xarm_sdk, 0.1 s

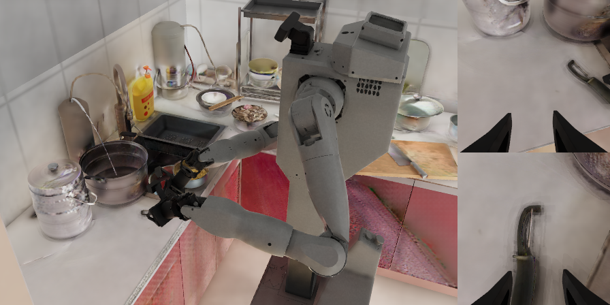R 522 280 253, 49 46 -74, 49 -85 -20, 46. L 446 476 373, 79 -20 -58, -25 -97 -1, 37. Camera -241 1476 1434, 31 -76 -56, -93 -38 0
right.set_servo_cartesian([521.9, 280.2, 253.2, -165.1, -39.9, 20.2])
right.set_gripper_position(430)
left.set_servo_cartesian([445.9, 476.1, 373.4, -179.4, -54.3, -14.8])
left.set_gripper_position(351)

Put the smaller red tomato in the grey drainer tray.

right.set_servo_cartesian([544.5, 234.1, 275.8, -166.4, -40.1, 20.2])
right.set_gripper_position(439)
left.set_servo_cartesian([446.0, 476.3, 373.4, -179.4, -54.3, -14.8])
left.set_gripper_position(359)
